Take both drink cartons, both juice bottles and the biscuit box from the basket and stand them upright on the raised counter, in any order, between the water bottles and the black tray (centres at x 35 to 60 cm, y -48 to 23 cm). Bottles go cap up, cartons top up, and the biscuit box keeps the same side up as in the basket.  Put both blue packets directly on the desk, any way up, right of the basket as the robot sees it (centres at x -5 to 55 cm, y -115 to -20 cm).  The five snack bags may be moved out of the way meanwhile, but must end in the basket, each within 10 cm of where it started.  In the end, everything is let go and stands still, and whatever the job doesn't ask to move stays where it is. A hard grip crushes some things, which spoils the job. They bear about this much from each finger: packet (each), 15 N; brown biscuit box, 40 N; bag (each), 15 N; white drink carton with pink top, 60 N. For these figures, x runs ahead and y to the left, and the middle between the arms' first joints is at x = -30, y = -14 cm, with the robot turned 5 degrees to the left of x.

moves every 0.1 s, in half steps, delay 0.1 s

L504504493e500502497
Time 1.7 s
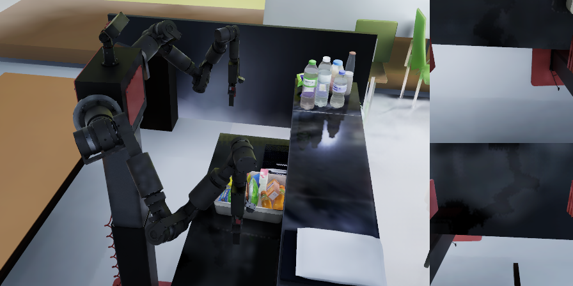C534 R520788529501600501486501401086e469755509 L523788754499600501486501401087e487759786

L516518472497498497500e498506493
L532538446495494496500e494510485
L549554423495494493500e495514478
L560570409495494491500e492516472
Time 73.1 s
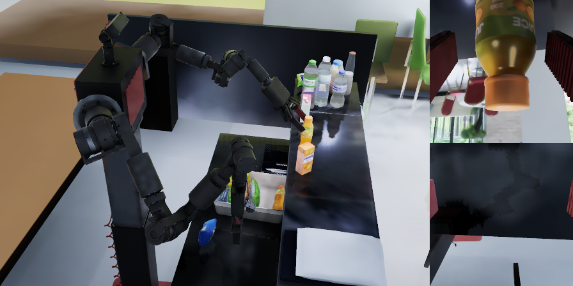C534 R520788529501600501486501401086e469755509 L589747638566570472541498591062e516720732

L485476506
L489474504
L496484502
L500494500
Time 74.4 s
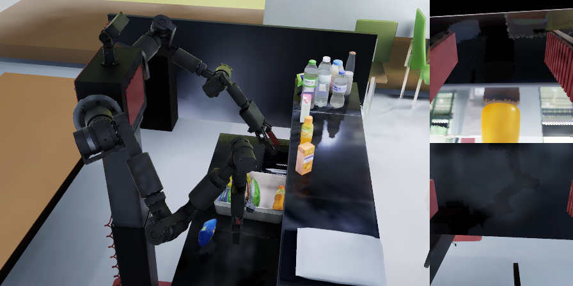C534 R520788529501600501486501401086e469755509 L556792648554582482525504597062e509740738

L461544512e487524510
L492510504
hold
hold
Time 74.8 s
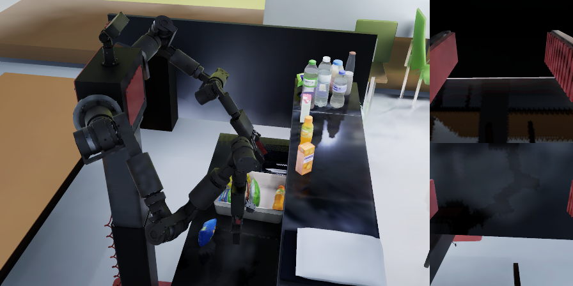C534 R520788529501600501486501401086e469755509 L553795649553583482525504597062e505746740

hold
L506514502495492506500e497504503
L519550508482474521500e490518518
L536596522465450539500e480536536
L551636542452426554500e468550554
L560662566446408562500e459556562
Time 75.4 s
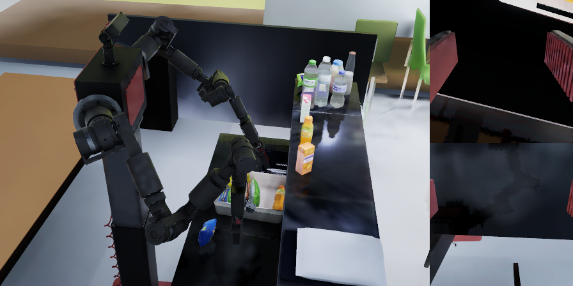C534 R520788529501600501486501401086e469755509 L560812652538589477486530594062e502751746

L561674593445398563500e451558568
L557676616448394559500e448554569
L545660624456400549500e450544560
L532628615469420537500e457534548
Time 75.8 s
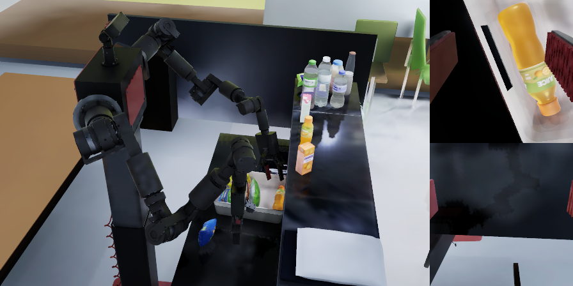C534 R520788529501600501486501401086e469755509 L573850675522590463412535532062e492762759

L516580581482450521500e473520529
L503532534494482508500e488508511
L499508507
hold
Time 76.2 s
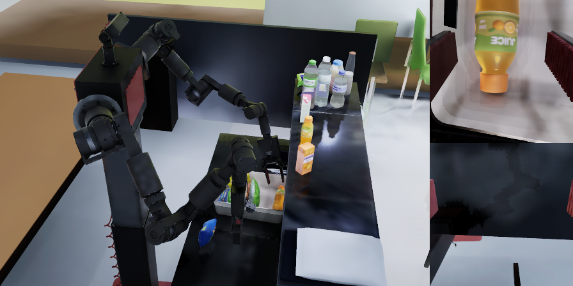C534 R520788529501600501486501401086e469755509 L574857683522590461406530517062e488765763

hold
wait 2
L499508494
L501518490
L502522488
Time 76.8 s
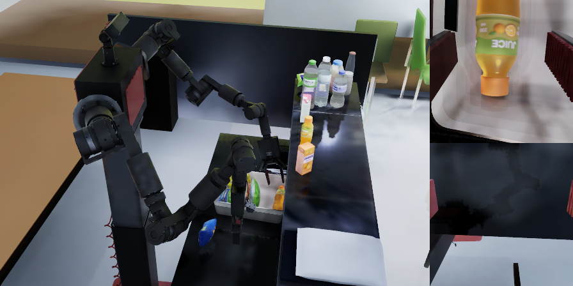C534 R520788529501600501486501401086e469755509 L574860682522589461406531517062e489765761

L502522488
L500520487499498502500
L500520487
L502520491
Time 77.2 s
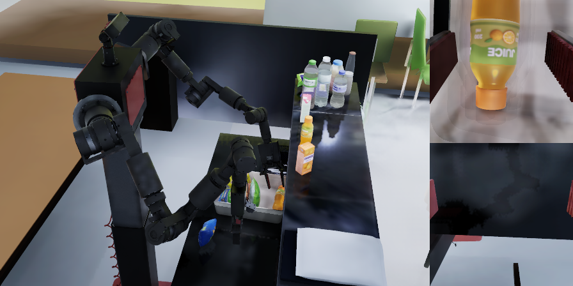C534 R520788529501600501486501401086e469755509 L574863680522589461406530516062e489765758

L503520497
L501518498
L500518500
L500520500
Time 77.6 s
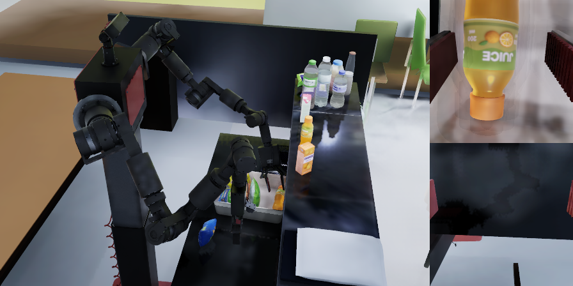C534 R520788529501600501486501401086e469755509 L575867679522589461406530516062e489765756

L501520498
L500516500
L497512500
L494512501500500500496
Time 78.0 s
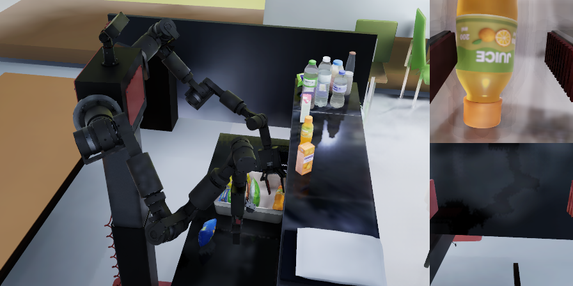C534 R520788529501600501486501401086e469755509 L575870679523589460406531516062e489765754

L493512502
L500512500500500500493
L504514501502500501495
L503514500502498501493
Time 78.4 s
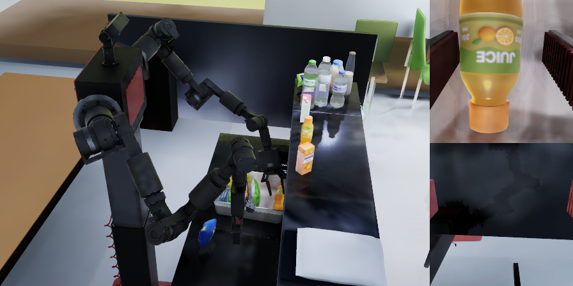C534 R520788529501600501486501401086e469755509 L575873679522589461406531516055e490764753

L507510498
L504506498500500500482
L501502498500500500482
L500500500500500500482
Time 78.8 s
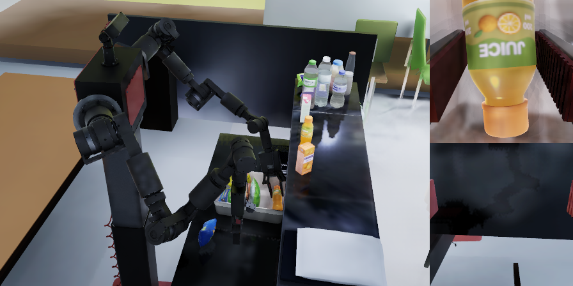C534 R520788529501600501486501401086e469755509 L576874678523589461406531516044e490764751

L500500500500500500482
L500500500500500500491
L500500503500500500491
L499494502500500500491
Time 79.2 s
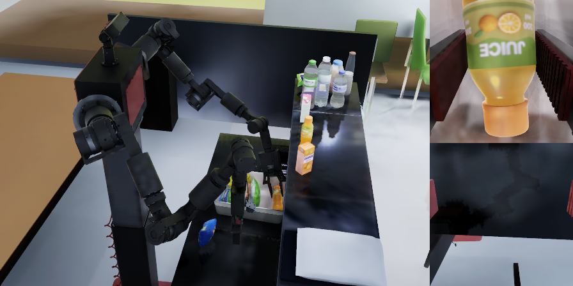C534 R520788529501600501486501401086e469755509 L576874678523589461406531516043e490764751

L499486502
L499482502
L500482500
L500482500
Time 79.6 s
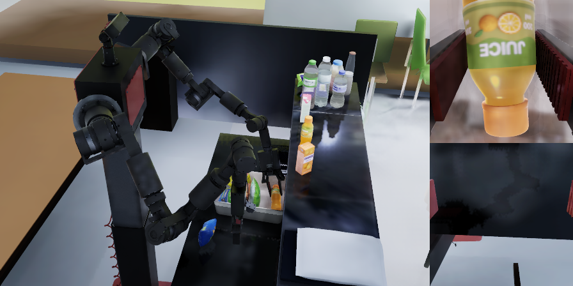C534 R520788529501600501486501401086e469755509 L574872679522590461406530516043e490765753

L500482500
L500480500
L499480502
L499478502
